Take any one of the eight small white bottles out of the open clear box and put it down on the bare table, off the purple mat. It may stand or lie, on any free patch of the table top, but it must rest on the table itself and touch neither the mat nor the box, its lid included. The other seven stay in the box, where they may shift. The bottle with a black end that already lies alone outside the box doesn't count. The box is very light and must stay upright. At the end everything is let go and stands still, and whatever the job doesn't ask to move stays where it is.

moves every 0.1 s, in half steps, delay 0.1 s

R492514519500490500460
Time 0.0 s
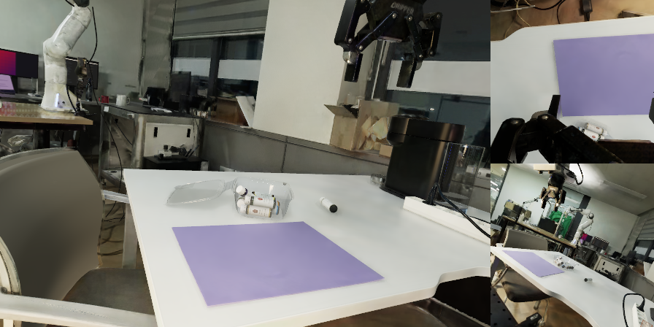C511 R548491366502599511405505470089e597391255

R485528538499482498460
R477544557497472500460
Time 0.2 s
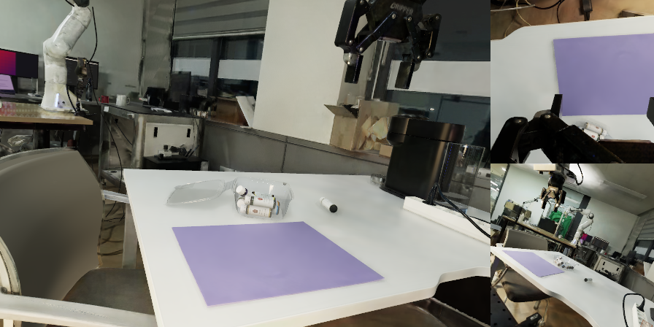C511 R548492366502599511405505469081e596390256

R471556572496466498463
R472556580495466497472
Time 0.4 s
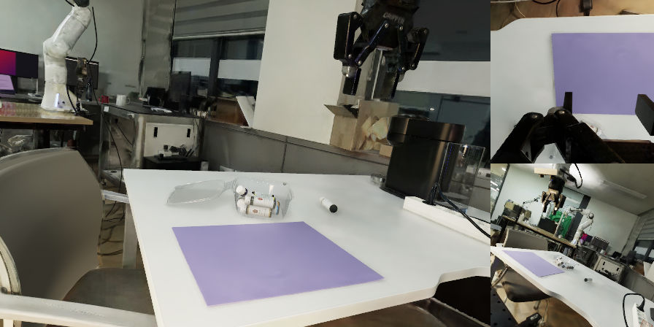C511 R546496370501599511408505461058e594389262

R470556584495464497481
R468556588495462497491
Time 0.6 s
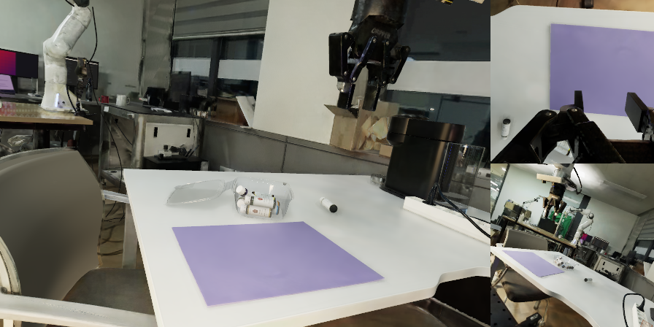C511 R544500375500599510412505453040e592388270

R470552584495464497500
R468554585495462497500
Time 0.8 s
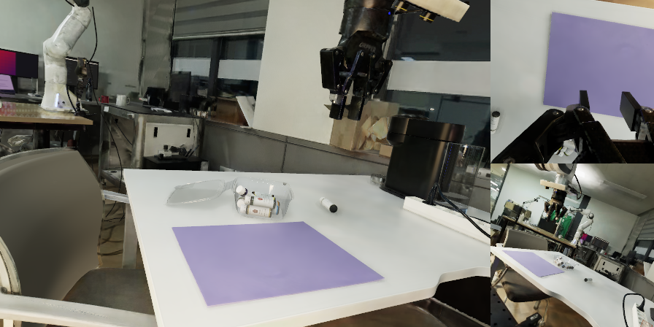C511 R542504381500600509416505445039e590388278

R468556588497462497500
R470554584497464497500
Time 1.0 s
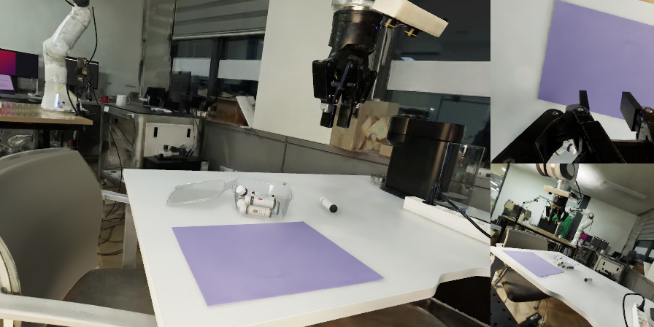C511 R540507384500600508420505440039e588388283

R468556585497462497500
R470558586497462497500
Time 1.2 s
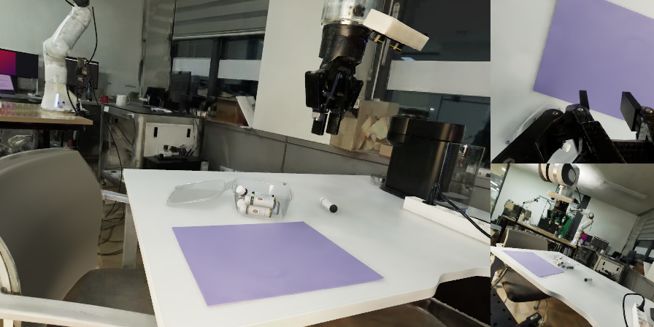C511 R537512391499600507427504432039e585390292

R470554584497464497500
R470556586497464497500
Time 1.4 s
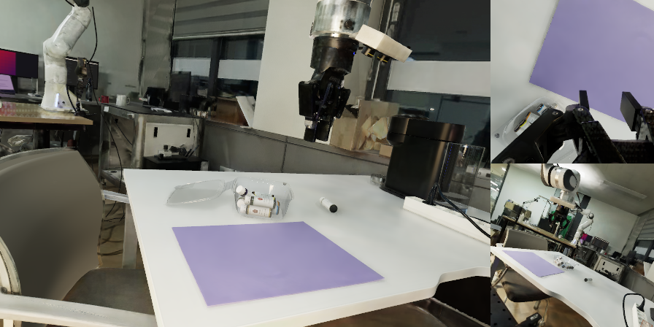C511 R536515395499600507432504427039e583391298

R469558589497462497500
R473554587497464497500
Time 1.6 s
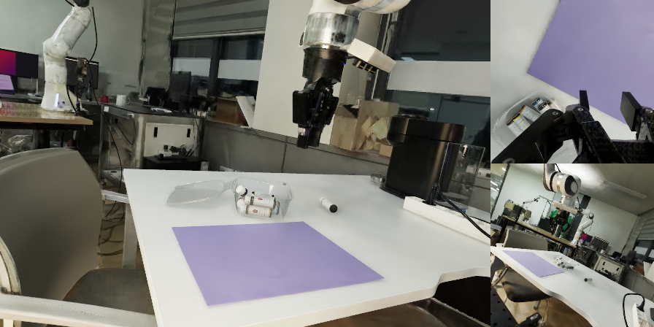C511 R533519401498600505440503420039e580394306

R472558590497462497500
R474560591497462497500
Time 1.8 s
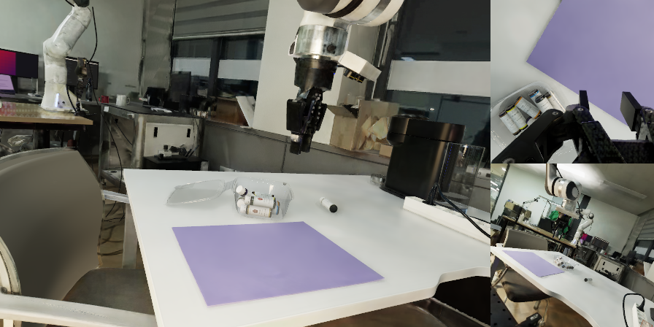C511 R531522404498600505446503416039e579396311

R477556589497464497500
R475558590497464497500
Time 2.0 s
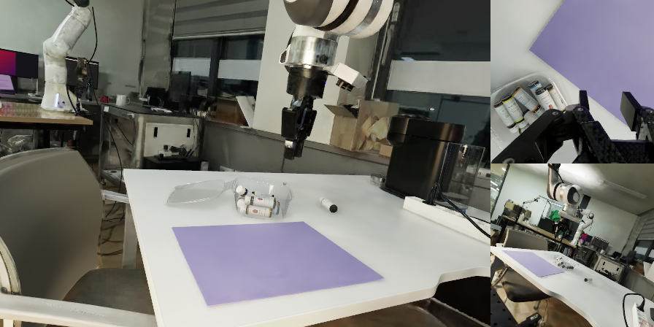C511 R529526410498600504454503411039e577400317

R474560588496462495500
R474556583495464497500
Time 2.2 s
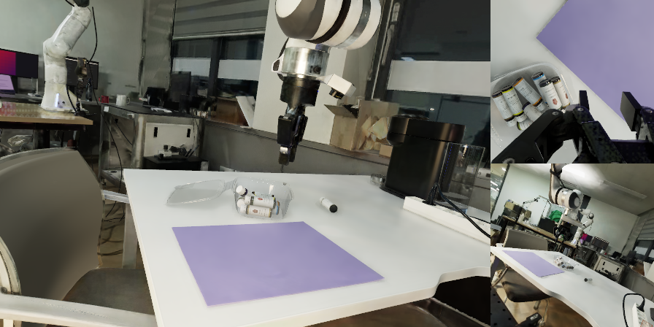C511 R527530416498600504461503408039e575404322

R473556581495464497500
R475552577495466497500
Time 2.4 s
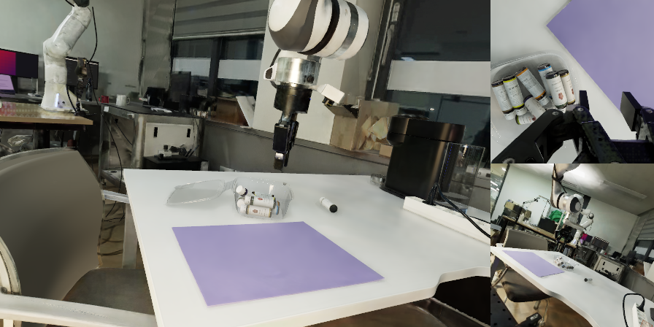C511 R525534421498600504470503405039e574408328

R477548570495468497500
R481540559495474497500
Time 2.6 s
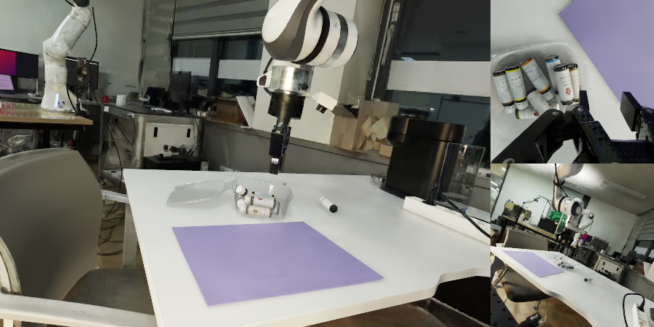C511 R522539427499600503479503402039e572414333

R485534551495478497500
R488526543495482497500
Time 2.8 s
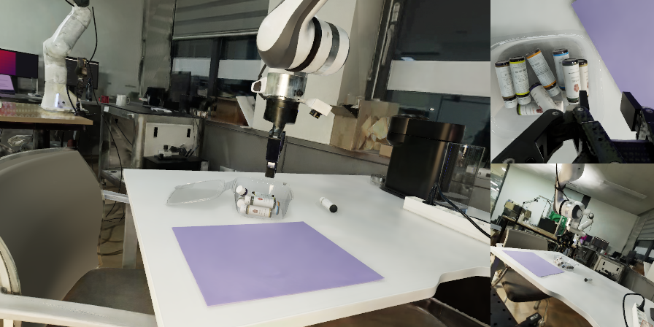C511 R521541430499600502484502401039e571417336

R492522535496484498500
R494518531496486498500
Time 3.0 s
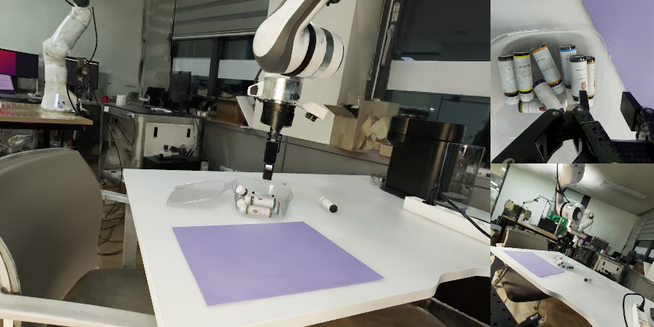C511 R520543432499600502487502401039e571420338

R497516525496488498500
R498514523496488498500
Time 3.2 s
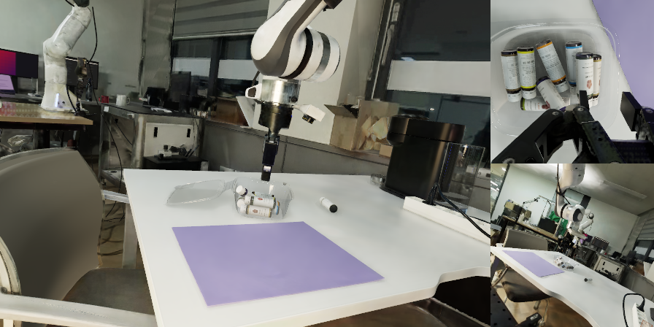C511 R519544434499600502490501400039e570422340

R499512521496488498500
R498512520497490497500
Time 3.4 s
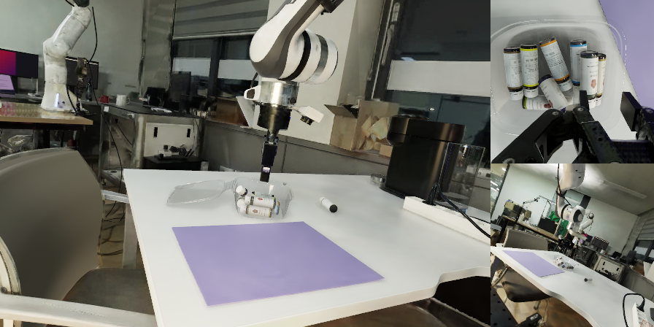C511 R519545435499600501493501400039e570424341

R501510514497492497500
R502508509497494497500
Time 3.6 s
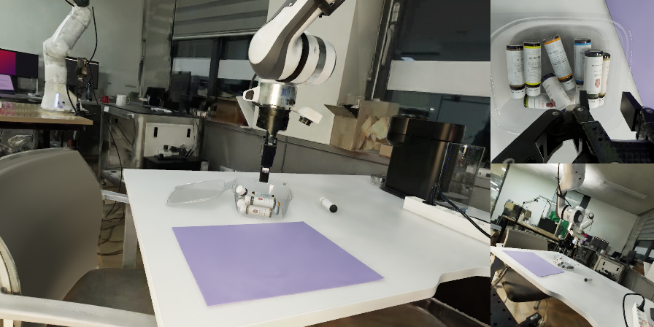C511 R518546437499600501495501400039e570426342

R504504505496496498500
R505502503
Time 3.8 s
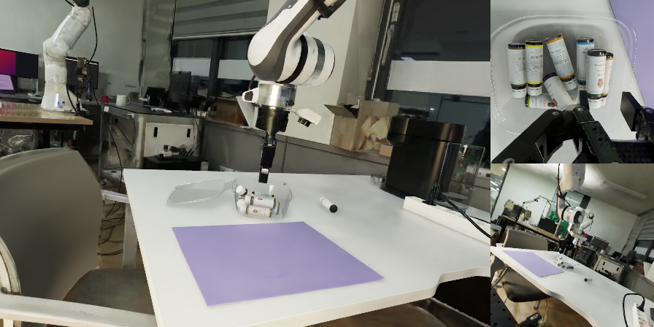C511 R518546437499600501495501400039e570426342

R505500503
R504502502
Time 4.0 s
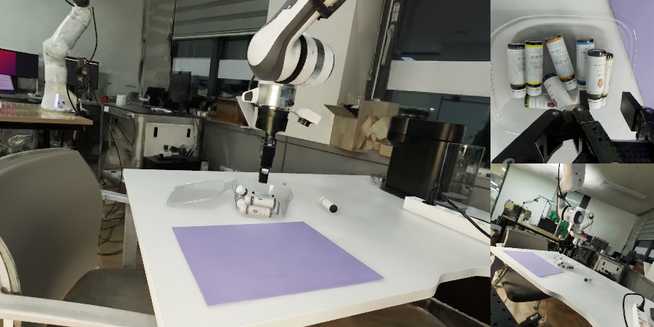C511 R519546437499600500496500400039e570427343

hold
hold
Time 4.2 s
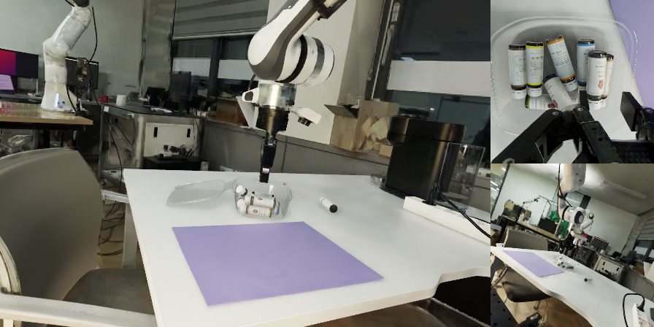C511 R519546438500600500496500400039e570427343

hold
hold
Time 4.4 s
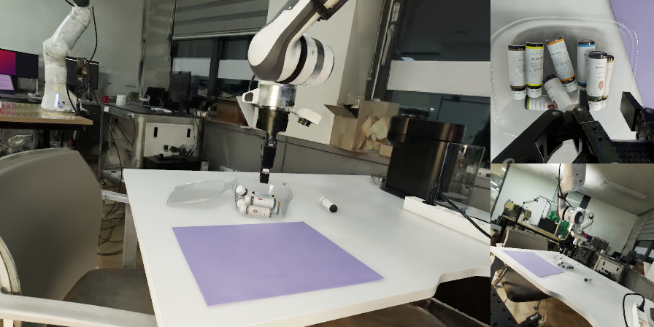C511 R519547438500600500496500400039e570427343

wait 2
R506514501
R511532501
R511550501502502499500
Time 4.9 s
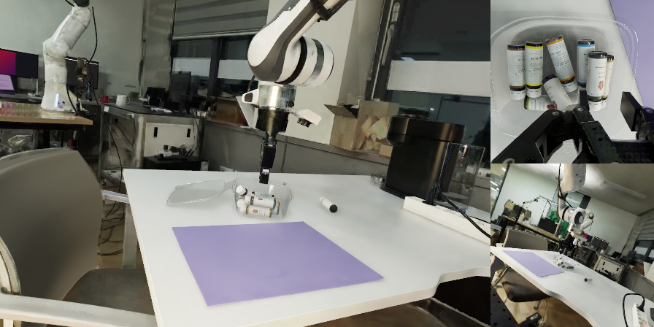C511 R519548437500600499496499400039e570428344

R510556502
R505554506
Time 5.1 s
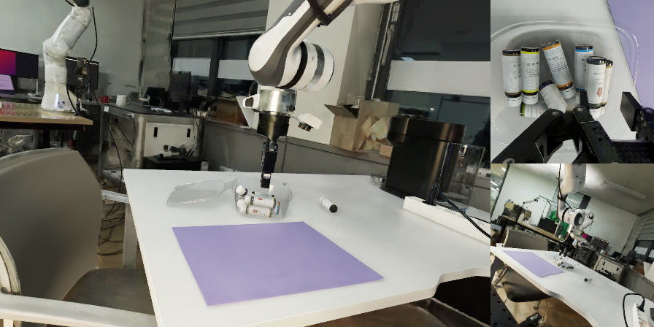C511 R520550437500600498496498400039e570429344

R502546509
R502534512504504502500
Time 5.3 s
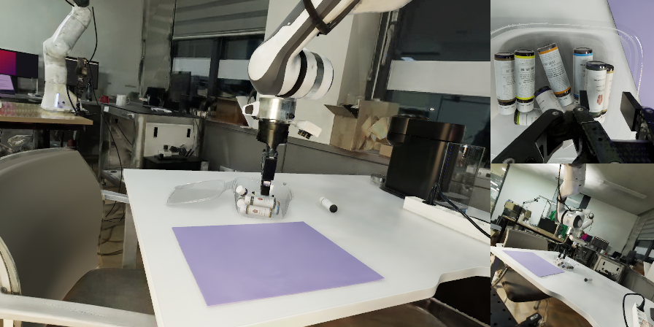C511 R520554436500600498497498400039e570431345

R502526512506504501500
R500522513506504501500
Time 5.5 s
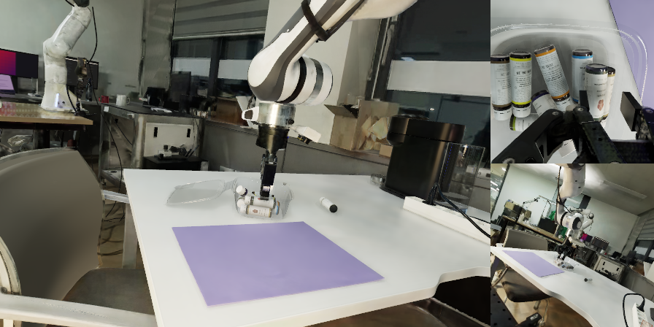C511 R521557436500600497496497400039e570432346

R500522513506504501500
R500522513506504501500
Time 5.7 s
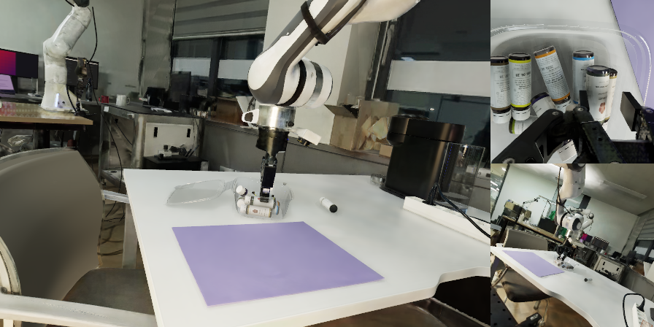C511 R521559436500600497496497400039e570433347

R502524512506504501500
R500520510506504501500
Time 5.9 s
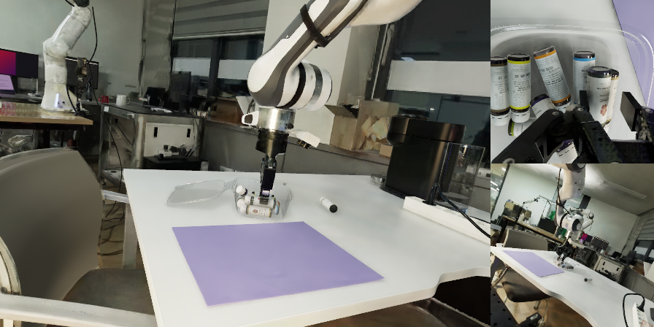C511 R521560436500600497496497400039e570434347

R500514510506504501500
R500508510504504499500
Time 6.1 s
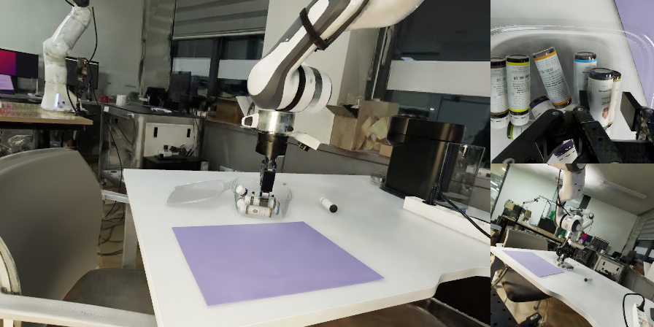C511 R521561436500600498496498400039e570435347

R500506510504502499500
R502504509504502499500
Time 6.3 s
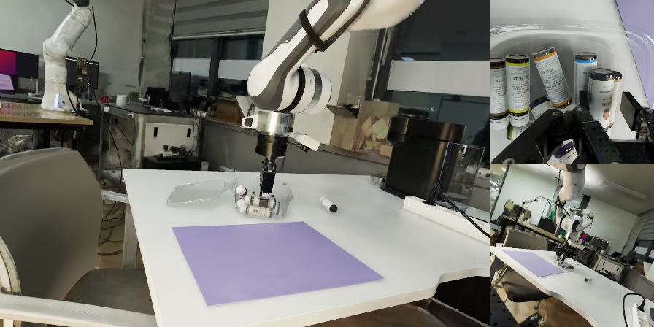C511 R521561437500600498496498400039e570435348

R501504507
R499502506
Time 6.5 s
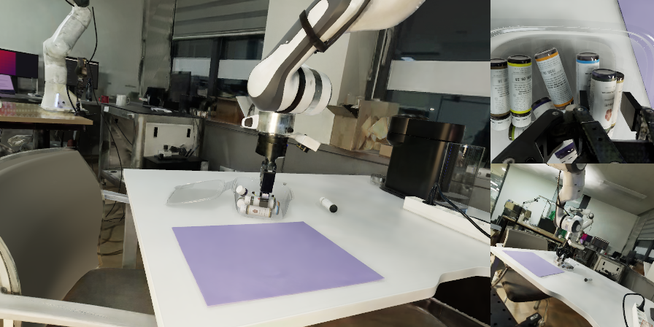C511 R521562437499600498496498400039e569435348

hold
hold
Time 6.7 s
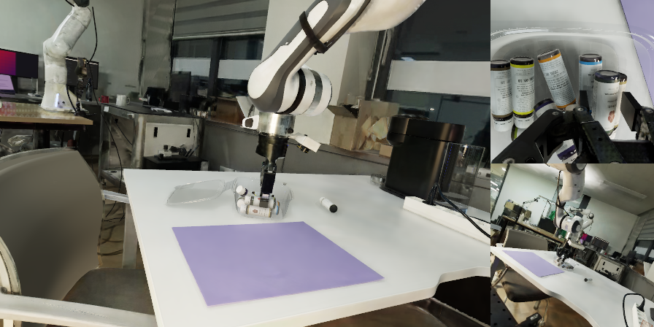C511 R521562438500600499496499400039e569435348

hold
hold
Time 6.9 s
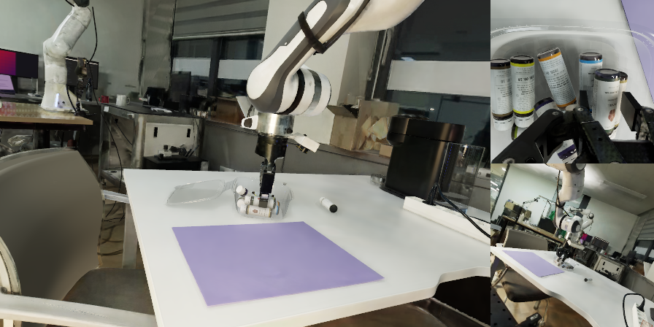C511 R520562438500600499495499400039e569435347

hold
hold
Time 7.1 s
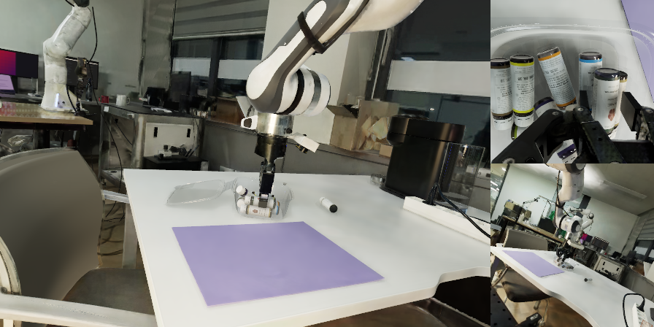C511 R520562438500600500495500400039e569435347

R502500499500500500461
R502502499500500500461
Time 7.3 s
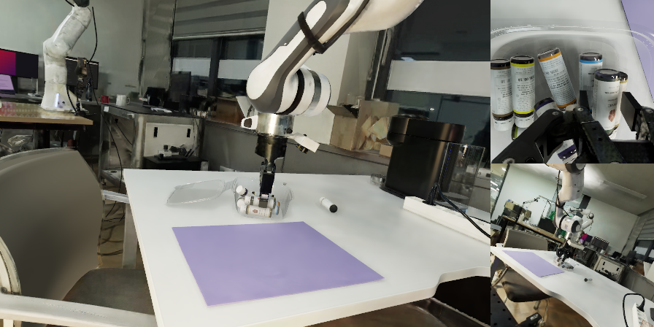C511 R521562438500600500495500400036e569435347

R502502499500500500464
R502502499500500500473
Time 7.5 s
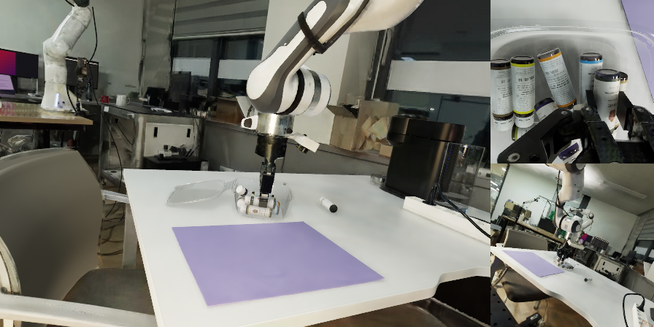C511 R521562438500600500495500400025e569435347

R502502499500500500477
R502502499500500500477
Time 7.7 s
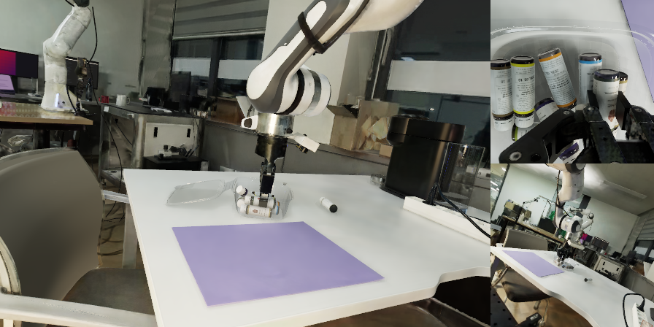C511 R521562438500600500495500400024e569435347

R502502499500500500477
hold
R502480499
R502460499
R503420497
R507382497
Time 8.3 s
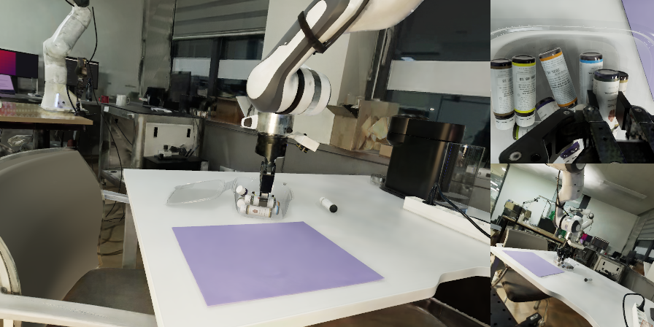C511 R520561438500600500495500400024e569435347

R547372485
R587378471
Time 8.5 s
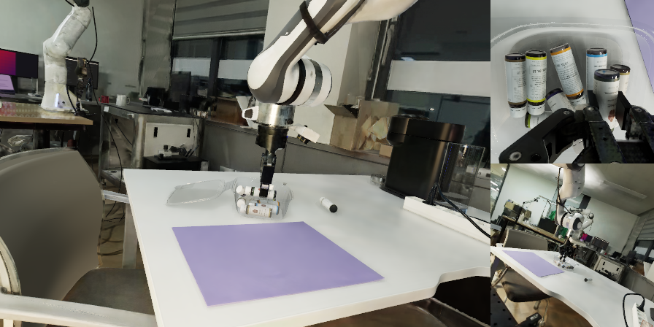C511 R521554440500600502495502400024e570432346

R610414457493500501490
R616448449493498501490
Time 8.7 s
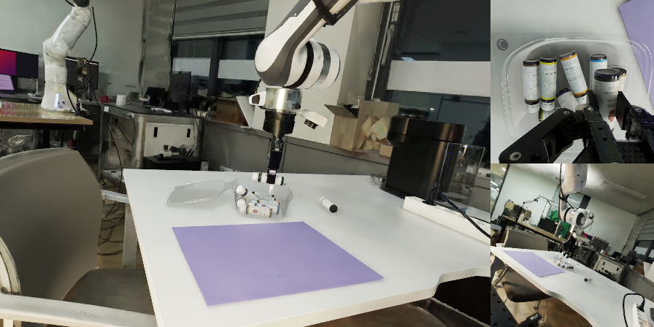C511 R526546441501600503494503400024e572426343

R610474444491496502490
R571484450494496505490
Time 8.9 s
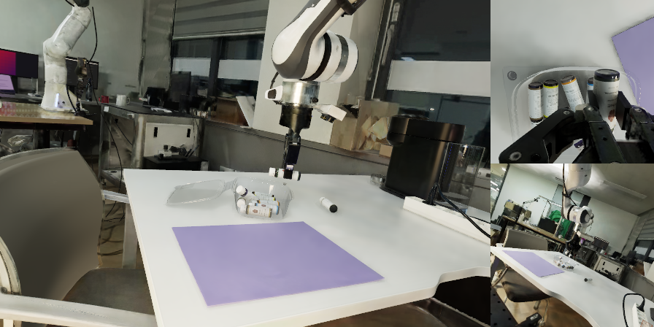C511 R536543440502600502493502400024e576422341

R564486455495496507490
R564486458497496505490
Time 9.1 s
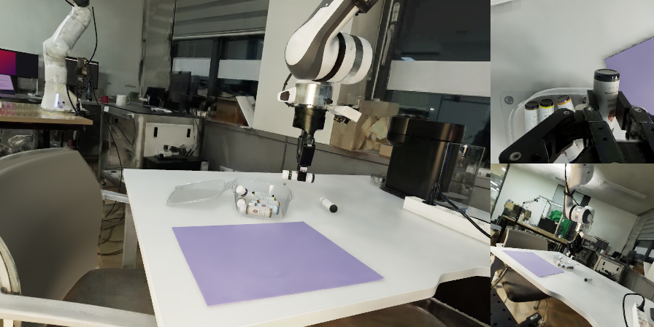C511 R543543438503600501493501400024e579419340

R575484459498496507490
R559482465498496507490
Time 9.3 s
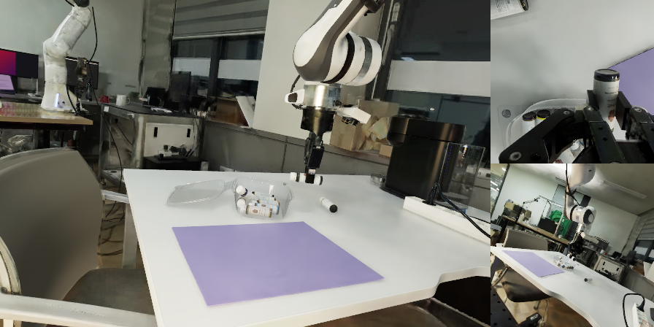C511 R548543437503600501493501400024e581417339

R563488467498496507490
R566496467498496507490
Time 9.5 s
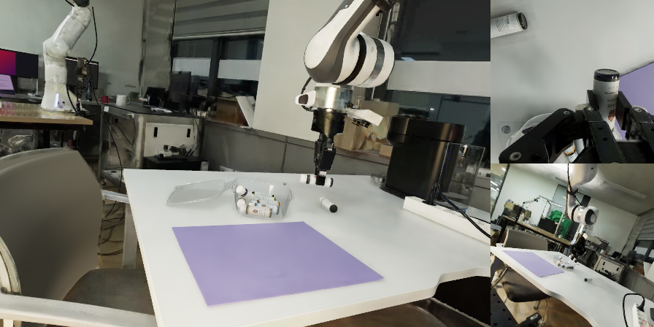C511 R554543436503600501493501400024e584416338

R576502467498496507490
R557500469498496507490
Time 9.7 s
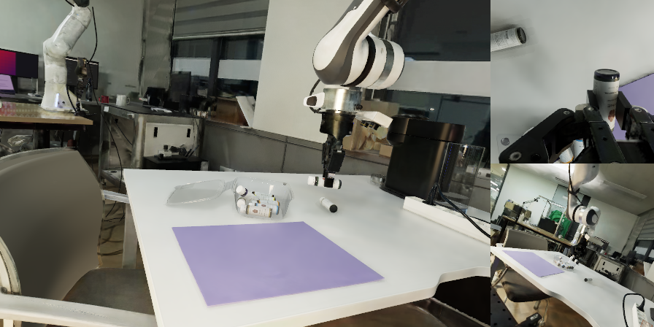C511 R561544435502600500493501400024e586415338

R550518472499496506490
R538538474499496506490
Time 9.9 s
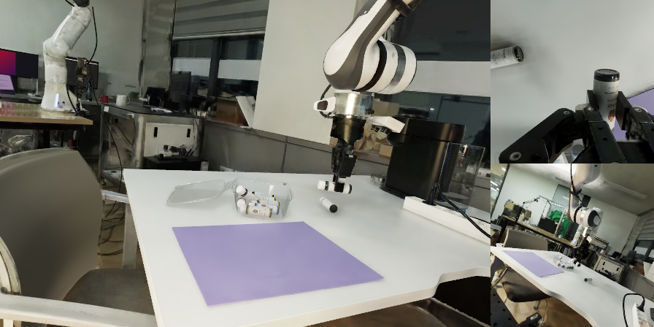C511 R566546434502600500493500400024e588414338

R537556475499496506490
R525546480498496504490
